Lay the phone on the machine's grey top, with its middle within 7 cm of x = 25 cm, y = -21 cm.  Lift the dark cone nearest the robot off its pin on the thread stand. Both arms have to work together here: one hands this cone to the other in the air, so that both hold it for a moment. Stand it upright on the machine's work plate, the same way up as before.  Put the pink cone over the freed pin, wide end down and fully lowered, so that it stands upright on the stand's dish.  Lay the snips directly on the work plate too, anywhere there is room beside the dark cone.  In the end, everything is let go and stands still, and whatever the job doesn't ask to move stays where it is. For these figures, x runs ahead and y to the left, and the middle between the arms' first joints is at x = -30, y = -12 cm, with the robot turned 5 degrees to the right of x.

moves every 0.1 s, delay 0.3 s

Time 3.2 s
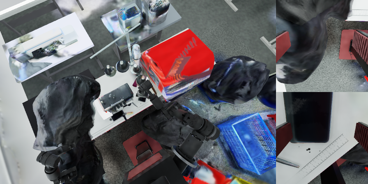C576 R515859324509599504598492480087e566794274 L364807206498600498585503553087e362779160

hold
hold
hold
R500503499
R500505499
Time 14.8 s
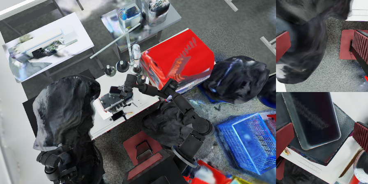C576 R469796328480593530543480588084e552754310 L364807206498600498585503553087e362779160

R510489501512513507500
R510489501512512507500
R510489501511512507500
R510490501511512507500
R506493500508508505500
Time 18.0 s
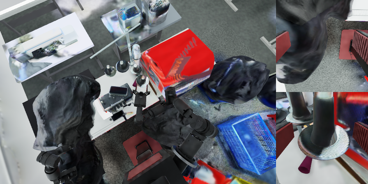C576 R509802344509534594599501490081e568777301 L364807206498600498585503553087e362779160

R502504514500501500505
R502503509
R502504509
R502504512
R502505514e505494509
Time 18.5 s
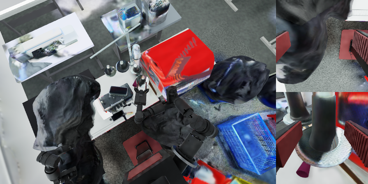C576 R509803349510534594599500489064e570776302 L364807206498600498585503553087e362779160

R502504510e503494508
R501502510
R501503511
R501502508
R501502505
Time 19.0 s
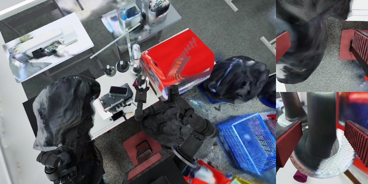C576 R510806354510534594599500489064e572775305 L364807206498600498585503553087e362779160

R500501502500500500462
R500500501500500500462
R500500501500500500472
R500500500500500500484
R500500500500500500484
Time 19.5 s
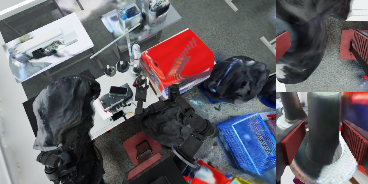C576 R510806357510534594599500489043e573775306 L364807206498600498585503553087e362779160

R500500500500500500484
R500498500
R500496500
R500491500
R500487500
R500477500
R500469501
R499458501
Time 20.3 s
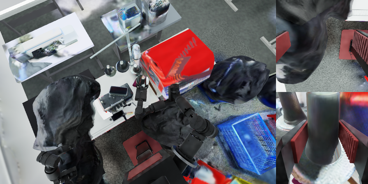C576 R511804357511534593599499489043e572773307 L364807206498600498585503553087e362779160

R499450500e488471518
R499445501e486466519
R499444502
R497447499500499501490
R495451496500498501490
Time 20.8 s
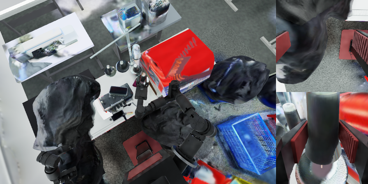C576 R511783357511534593599499489043e568763313 L364807206498600498585503553087e362779160

R489463491501496501490
R485473487501494501490
R487484489500495501490e492484503
R491490492500496501490e495485504
R496494497
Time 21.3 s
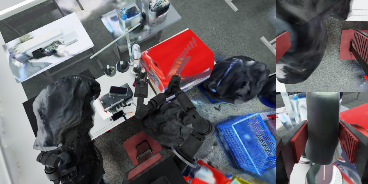C576 R508762354506534594600499494043e562751317 L364807206498600498585503553087e362779160

R499498500
hold
hold
hold
R485500494500495500490e495497498
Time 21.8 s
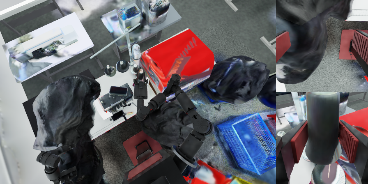C576 R505759352502534594600500498043e559746317 L364807206498600498585503553087e362779160

R445503474501483501490e484491494
R404508446502469501490e472484489
R385517417502460500490e466478484
R394526400500459499490e465474482
R421529405499466497490e470475484
R456522435500478497490e480483488
R483509473501491499490e492492495
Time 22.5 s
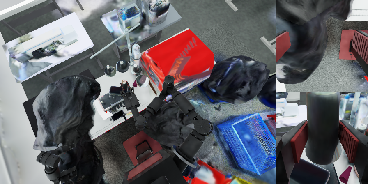C576 R462766322454532582587502548043e550740314 L364807206498600498585503553087e362779160

R497502494
hold
hold
hold
L503499507501503499500e500499503
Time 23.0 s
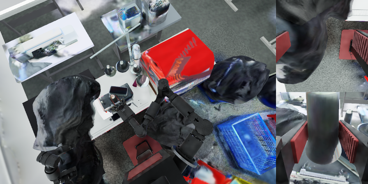C576 R451772305440534572577500564043e543735310 L364807206498600498585503553087e362778161

L514496527504510498500e499495513
L528491552508519496500e499488525
L544484574511527494500e499481536
L558475587514533492500e500474545
L571465594517537492500e501467550
L580456594518537493500e503459551
L585448588519537494500e505453551
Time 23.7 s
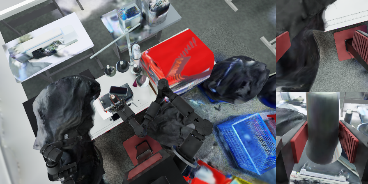C576 R451772305440534572577500564043e543735310 L381801234509599512598489516087e362770174

L585441581520534494500e507450546
L580437572521530495500e509448540
L572435563521526496500e509449533
L561438553519521496500e510452527
L548445543516515497500e509459520
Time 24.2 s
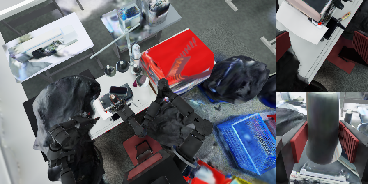C576 R451772305440534572577500564043e543735310 L424775278535588532584486447087e365749196

L534456531512510498500e508468514
L520473518507506499500e505480508
L507489507503502500500e502491503
L501497501
hold
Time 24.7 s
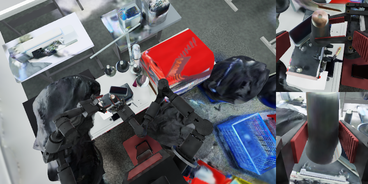C576 R451772305440534572577500564043e543735310 L446751298549576542566499425087e368732206

hold
hold
L507510507e505504503
L519529520e514512508
L522534521e517514509
L513520510e510508505
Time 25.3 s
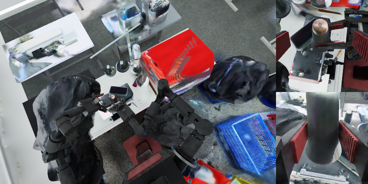C576 R451772305440534572577500564043e543735310 L446751299548576543566500425087e370731207

L504505502
hold
hold
hold
L500500500500500500460
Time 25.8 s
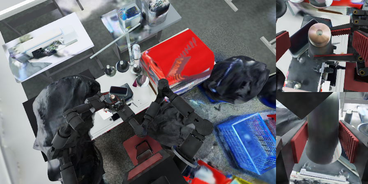C576 R451772305440534572577500564043e543735310 L453760304549577542566499425087e373734209

L500500500500500500460
L500500500500500500460
L500500500500500500460
L500500500500500500478
L500500500500500500484
L500500500500500500485
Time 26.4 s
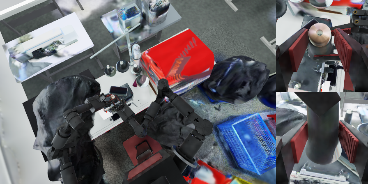C576 R451772305440534572577500564043e543735310 L452760304548577542566500425034e373734209

L500500500500500500485
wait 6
R500499500500500500540
R500500500500500500540
R500500501500500500538
R500500501499500500519
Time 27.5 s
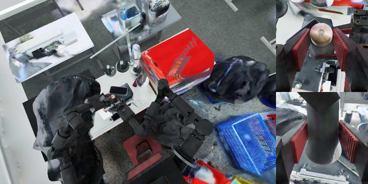C576 R451772305440534572577500564047e543735310 L453760304548577542566500425034e373734209

R500500500500500500505
hold
hold
hold
hold
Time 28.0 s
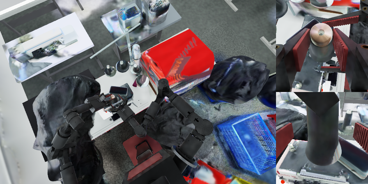C576 R451772305440533572577500564085e543735310 L453760304548577542566500425034e373734209

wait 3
L499498502e501501500
L495493507503500500490e502503501
L488486514506500500490e503506501
L480481520508500500490e505509501
L473479525509500500490e507512502
L466480527510499500490e509515503
L458485527509498500490e510517502
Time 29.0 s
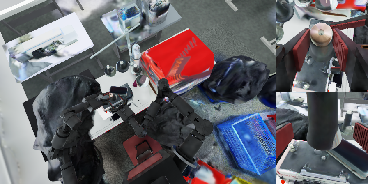C576 R451772305440533572577500564085e543735310 L447755310548573548566506425034e375736209

L451493526508498500490e512519502
L447505523506497500490e514521502
L445519518503496500490e516523502
L446534511500497500490e517523501
L452549504497498500490e518523501
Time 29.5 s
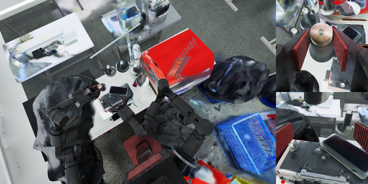C576 R451772305440533572577500564085e543735310 L424749323545565561567520428034e380745210

L459562497495499499490e519524500
L469571490493501499490e520524499
L480578482491502498490e521522498
L491579476490504498490e521521498
L501576472490505498490e519519497
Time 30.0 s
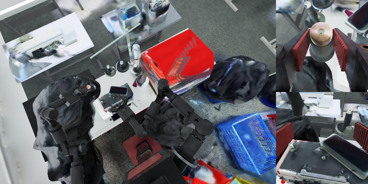C576 R451772305440533572577500564085e543735310 L399775324543569558567519428034e389756211

L509569471491506497490e518517497
L512561471492506497490e516514497
L514549474493505497490e513511498
L513535480495504498490e509507498
L508520488497503498490e505503499
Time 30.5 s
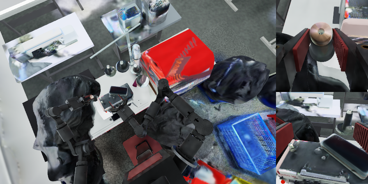C576 R451772305440533572577500564085e543735310 L399811310550576543560505420034e397765209

L504508495e501500501
L501502499
hold
hold
hold
